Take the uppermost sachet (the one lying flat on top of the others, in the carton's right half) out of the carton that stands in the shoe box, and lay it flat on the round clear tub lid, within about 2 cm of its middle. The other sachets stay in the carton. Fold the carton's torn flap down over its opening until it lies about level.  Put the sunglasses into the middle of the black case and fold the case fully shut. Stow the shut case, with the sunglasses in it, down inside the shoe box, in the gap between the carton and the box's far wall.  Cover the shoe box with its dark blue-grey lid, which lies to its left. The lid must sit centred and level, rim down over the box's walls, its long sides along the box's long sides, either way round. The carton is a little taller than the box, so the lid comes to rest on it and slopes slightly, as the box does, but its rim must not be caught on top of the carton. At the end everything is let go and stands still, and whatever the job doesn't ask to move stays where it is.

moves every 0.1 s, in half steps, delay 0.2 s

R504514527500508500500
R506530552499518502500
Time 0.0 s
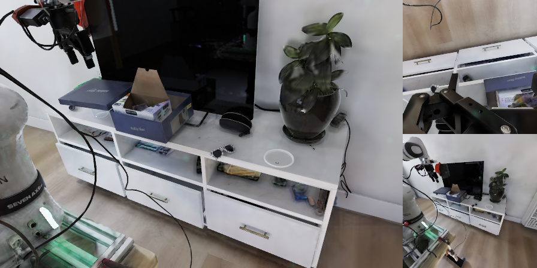C533 R409565446506600506422501563087e366480331

R510542576499526502500
R510536569499522502500
R512536577498524503500
R513536585499526504500
R515538598499530504500
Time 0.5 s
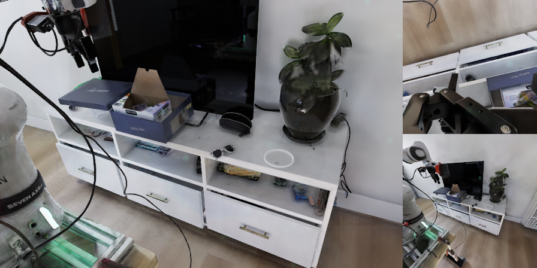C533 R410571453507600505429501570087e369477339

R511530579501524503500
R510534583499524504500
R512536587501526503500
R516540596501530503500
R513530578501522503500
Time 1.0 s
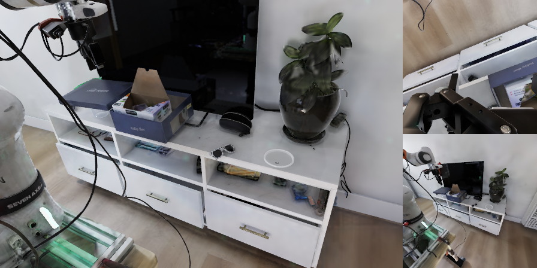C533 R411578465505600504440500580087e374472355

R518534581499522502495
R519536587500526500495
R520540597500530500495
R516532578500522500500
R516536582500522500500
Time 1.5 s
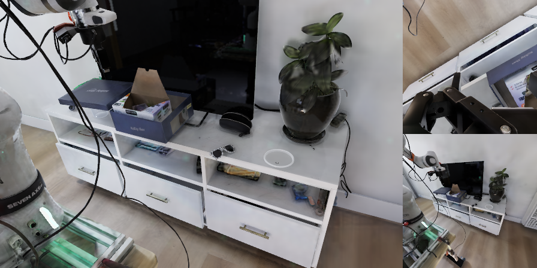C533 R412584478504600503454499589082e382471370

R519538587500524500500
R520542597500528500500
R515532579500522500500
R516536585502522501500
R518538589502526501500
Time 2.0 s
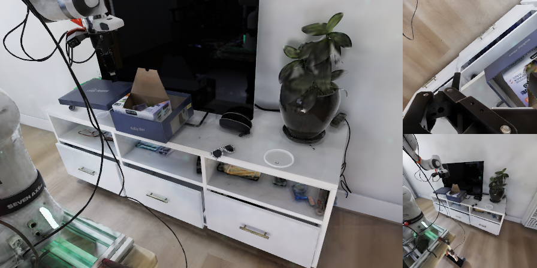C533 R414592490503600501466500594082e391473384

R519542599502530501500
R514532581502522501500
R512538584502522501500
R510540588502524501500
R511544596500528500500
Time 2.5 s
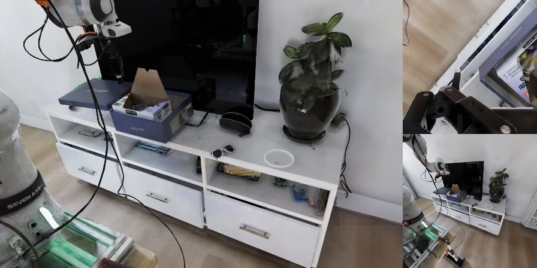C533 R416599502502600501480500598082e401478397

R512552601500528500495
R517560602499528502495
R520562597497526501500
R522564594497526501500
R522566591497524498500
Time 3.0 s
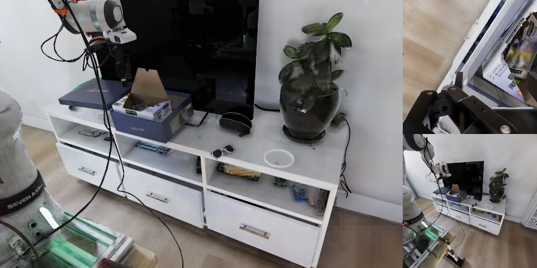C533 R417608517500600502496498600077e407487410

R519564587497522498500
R518568581495520497500
R518570579495518497500
R518568571495516497500
R516550556495512497500
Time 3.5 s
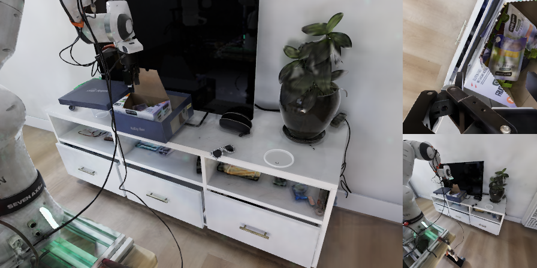C533 R419620530498600502509499600077e412500422

R517544547496508495500
R518536538496506495500
R517532533496504495500
R515528529496504495500
R513524523497504493500
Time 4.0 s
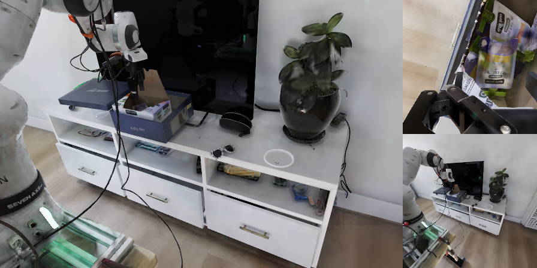C533 R420630538497600501513499599077e413510430

R513520520497504493500
R512516518497504493500
R512512518497502493500
R512512518497502493500
R512512515497502493500
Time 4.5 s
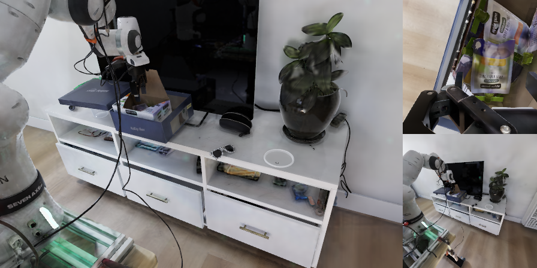C533 R420635540497600501514499599077e413515433

R511508512496502495500
R512504508496502495500
R513498506496502495500
R511496505497502493500
R509494504497502493500
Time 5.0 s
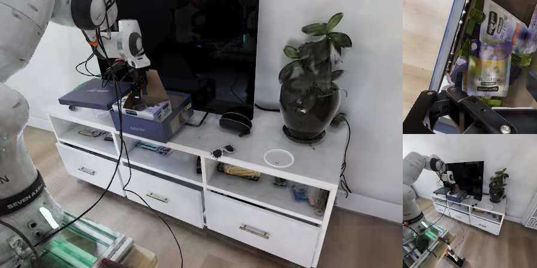C533 R421637542497600501514499599077e413518434

R509494504497502493500
R508496503
R506498502
hold
hold
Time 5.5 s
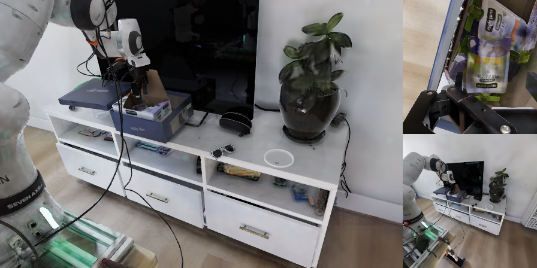C533 R422636542500600500515500599077e412518435

hold
hold
hold
hold
hold
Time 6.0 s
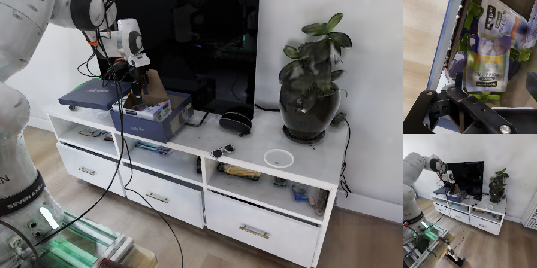C533 R422637542500600500515500599077e412520436

R497526501
R496552502
R497572505
R498578511
R499568516
R500554519506500502500
R500542519507500500500
R501532520507500500500
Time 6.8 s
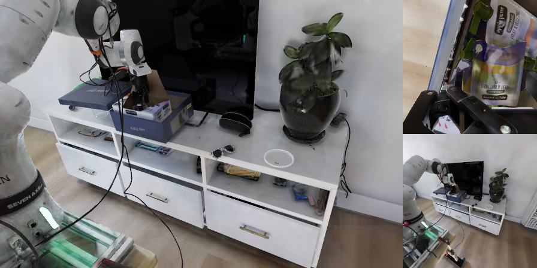C533 R421649540500600497515503599077e412525438

R501524517507498500500
R501520517507498500500
R502520516507498500500
R502522516507498500500
R503522514506498499500
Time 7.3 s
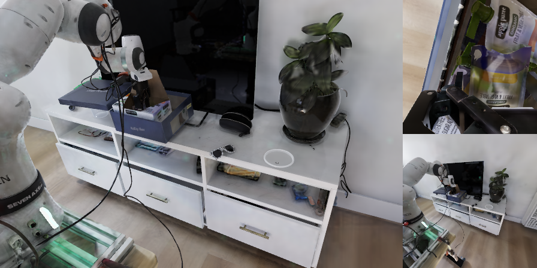C533 R421654541500600497515503599077e412529439

R501522513506498499500
R500516514507498500460
R500512514507498500460
R500506514507500500460
R501506510504500501460
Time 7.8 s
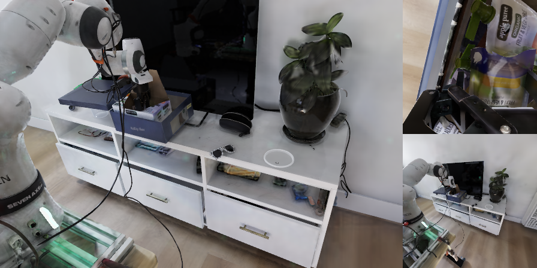C533 R421656542500600498515502599064e412531440

R501508506504500501460
R501508506504500501460
R501508506504500501460
R501506503503500499460
R501506503
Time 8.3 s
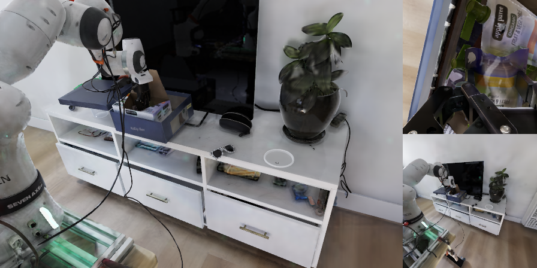C533 R421656543500600499515501599053e412532440

R501504503
R502504501
hold
hold
hold
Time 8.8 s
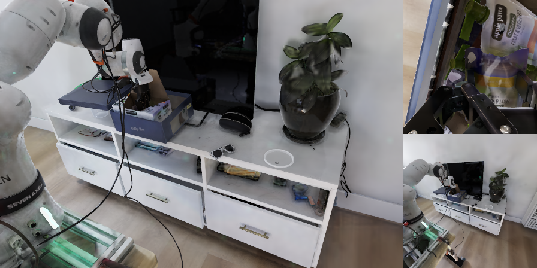C533 R421656543500600499515501599053e411532440

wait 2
R497478501
R496452502
R486436507
R473422511
R455416514
R440416515
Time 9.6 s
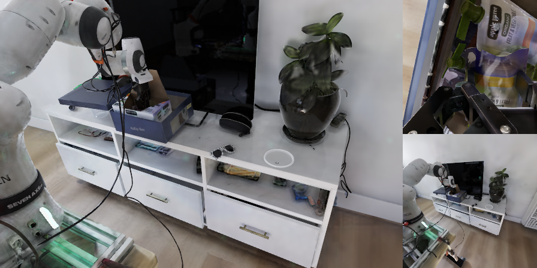C533 R421653545501600501515498599053e411530440

R445398507495500504490
R458380499492500504490
R485366486492502504490
R504358476492502504490
R532380459492500504490
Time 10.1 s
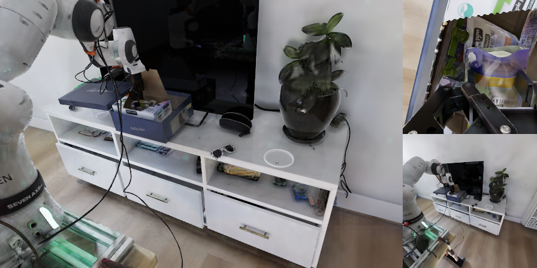C533 R414641549502600503514497599053e408525439

R553402444492500504490
R551432438491498506490
R557454427489498505490
R558466423490496508490
R560472422491496506490
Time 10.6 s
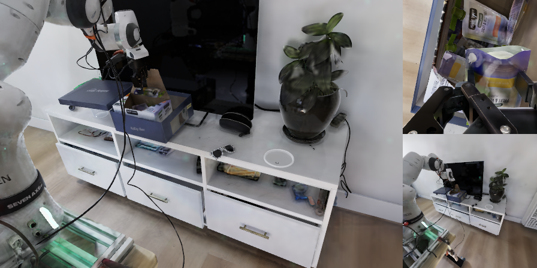C533 R425628547503600504517496599053e410517435

R540470435493496507490
R543470438494496506490
R547468440497496505490
R556468436497496505490
R541470445497496505490
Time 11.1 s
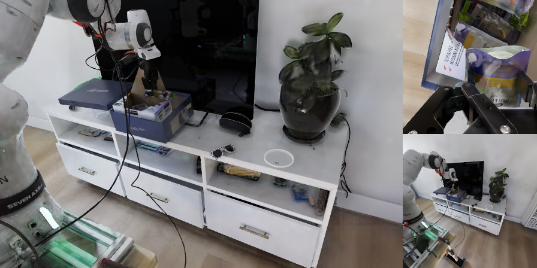C533 R438629539502600501516499599053e415513431

R543470445498496506490
R546472444498496506490
R557472439498494506490
R538472449498494506490
R544474448498494506490
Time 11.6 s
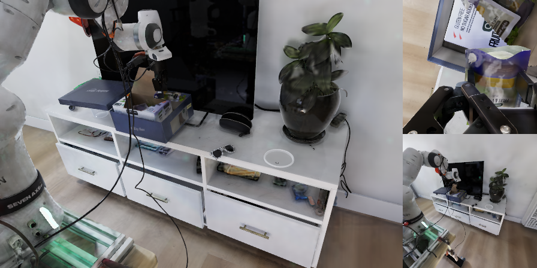C533 R451629532502600501516499599053e419511428

R546476449497492505490
R556478444498492503490
R537476455499492504490
R541478453499492504490
R543480452499490504490
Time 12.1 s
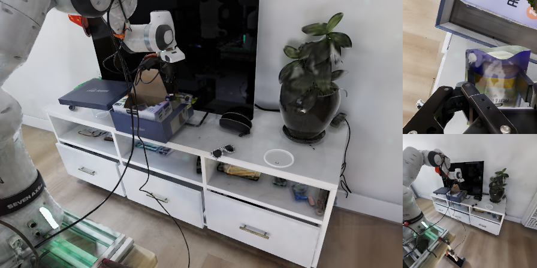C533 R464629525503600501514499599053e424510425

R556482448498488503490
R565486445498486503490
R570490445498484503490
R568494447501484503490
R568500451501482503490
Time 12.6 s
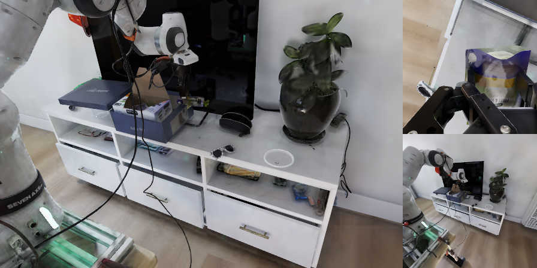C533 R478631517505600500508499600053e428510422

R568506454501480503490
R569508457499480502490
R545504472501484503490
R547504476500484500490
R555504479500480500490
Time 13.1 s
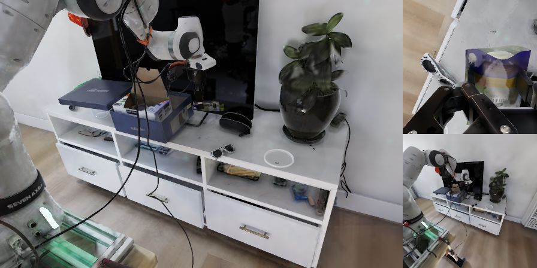C533 R493634508506600501500499600053e434512419

R567508475500478500490
R555504481500482500490
R562508478500482500490
R566510479499480497490
R576512476499476497490
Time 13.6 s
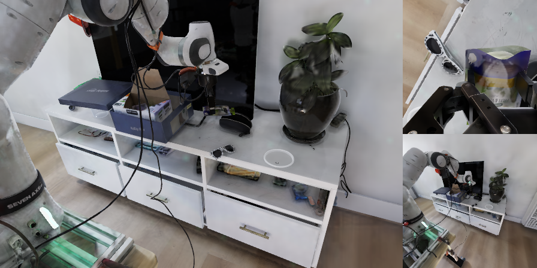C533 R504637503507600502491498600053e438515417

R559506483499480497490
R565508481499480497490
R570510481499478497490
R580512476501476496490
R563508484499482497490
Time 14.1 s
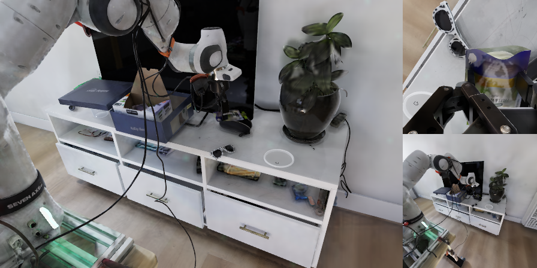C533 R517642497509600504479498598053e444520415

R568510480499482497490
R570510481499478497490
R581512479501476496490
R565506485499482497490
R570510481499482497490
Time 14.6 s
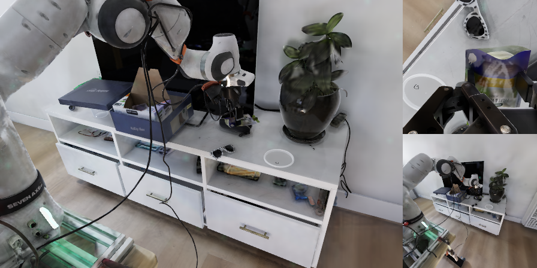C533 R528646492511599505470499595053e448526413

R574510482501478498490
R578512479502478497490
R566506483501482498490
R558506488501484498490
R551502495503484499490
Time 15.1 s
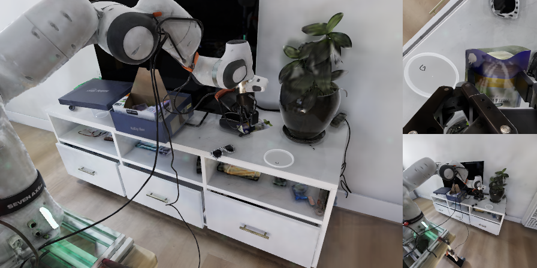C533 R541651487514599506460500592053e452534411

R544498498502486501490
R541496496502488501490
R535494494501490503490
R528492494501490503490
R522492495499492504490
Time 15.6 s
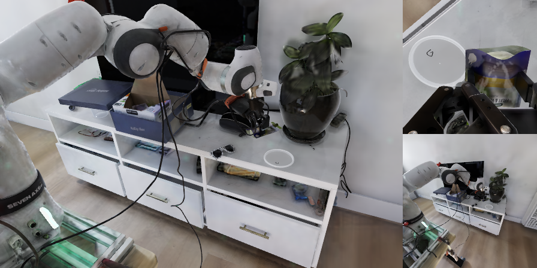C533 R549654485516598508454501589053e455541410

R520490494499492504490
R519490493499494504490
R517488492498494506490
R512486493498494506490
R508484496498496506490
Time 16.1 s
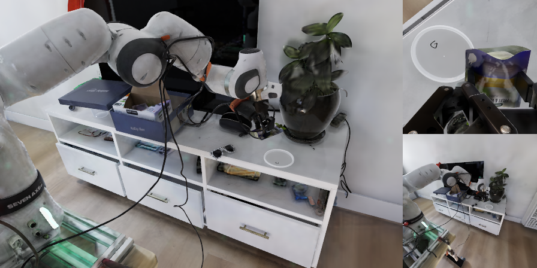C533 R552655484518598509451501587053e456545409

R502484497498496506490
R499482497497498508490
R498482496497498508490
R498482496497498508490
R499484494498498506490
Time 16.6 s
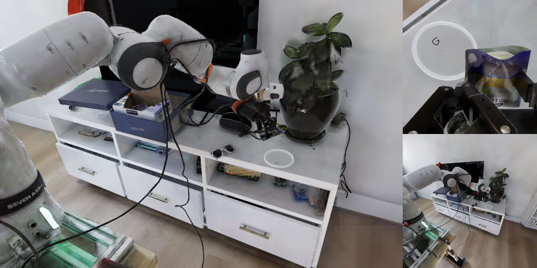C533 R553655484517598509450501587053e456547409

R499492494
R497498493
R495502497
R496504499
R496504502
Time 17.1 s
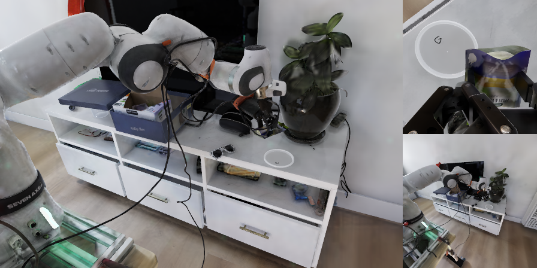C533 R554653483515599509450500586053e457547408

hold
hold
hold
hold
hold
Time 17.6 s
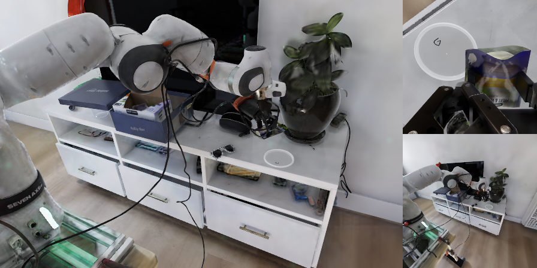C533 R553653483514599509449500586053e457548407

R510514478
R522530455
R524532453
R531542439
R535546439
R531538453
R531538460
R527536470503500495490
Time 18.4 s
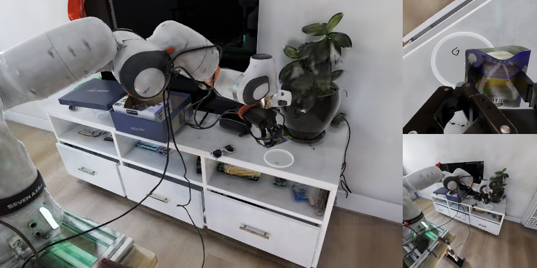C533 R557661472513599507449500586053e459551404

R526530479503500495490
R523530484503500495490
R522528488504500493490
R521526490504500493490
R522522493504500493490
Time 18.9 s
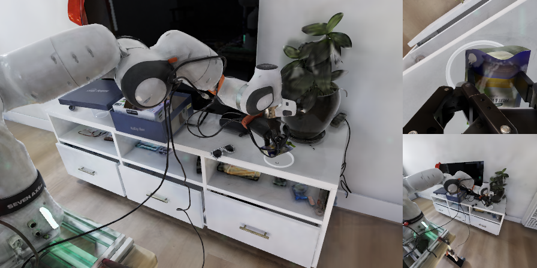C533 R559666467512599507449500586053e460554402

R520520494503500495490
R518520498503500495490
R516520498503500495490
R514522497
R513516499
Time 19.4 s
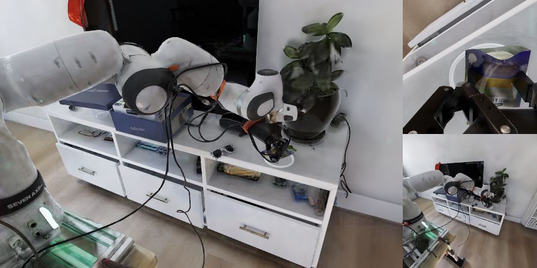C533 R560670466513599507449500586053e460558402

R513510502
R513504502503500495531
R512502503503500495531
R512500503503500495531
R511502502502500497523
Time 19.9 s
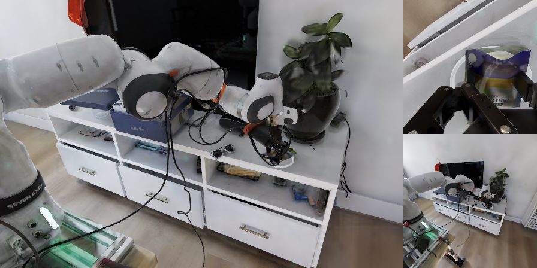C533 R560671466513599507449500586060e460560402

R508504503502502497514
R504506501
R501506503
R498504503
R498500503
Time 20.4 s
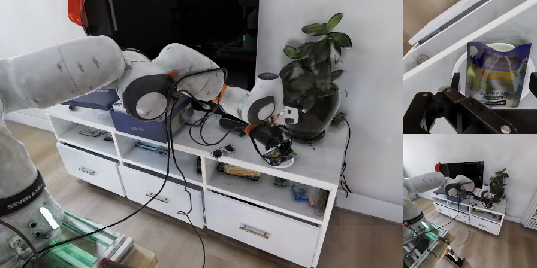C533 R562672466515599508449501586083e460561402

hold
hold
hold
hold
hold
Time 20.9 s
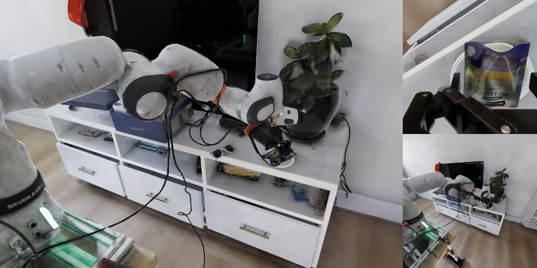C533 R562672466515598509450500586083e459559402

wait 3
R492456504
R486414510501504503500
R463388531502510504493
R439378546503514507493
R416398555503518509487
R403422553502518511493
R400444547502520511494
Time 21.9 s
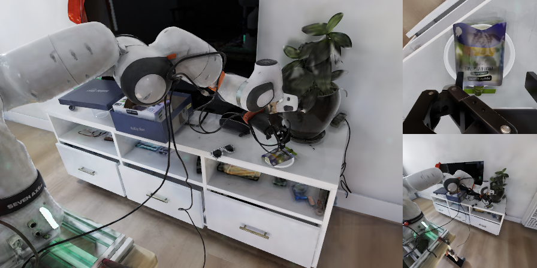C533 R559655476516598511456497590071e458548404

R420464527499514509500
R426466525500516507492
R428464529500516507492
R422458539501518506495
R433462533501514506500
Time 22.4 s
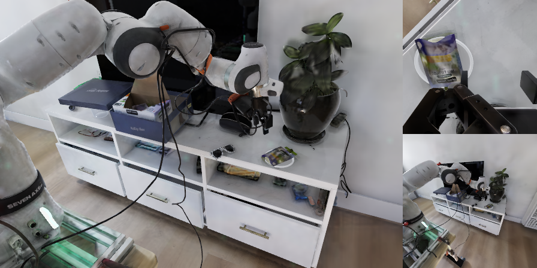C533 R548649484512599512464493593060e455537408

R430458533501516506493
R429458535501516506492
R423454540501518506494
R434462531499514504500
R430460533499516504492
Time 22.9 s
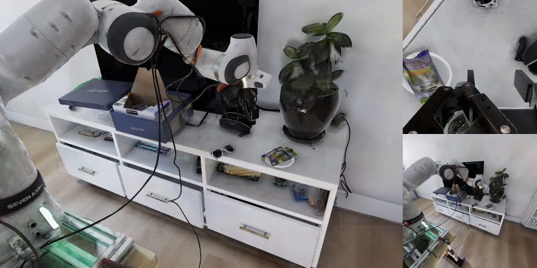C533 R536642495511599514475489596053e451531411

R428460534501516506492
R423456538500518507495
R434462528498514506500
R431460529498516506493
R428460529498516506492
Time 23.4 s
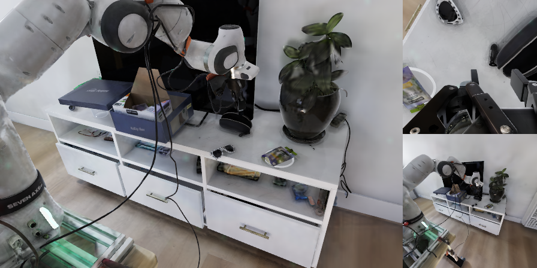C533 R527636506510598516485486598044e446526415

R420458534499518509494
R430464523497514508500
R429462525497514508492
R426460525497516508492
R419456533496518509495
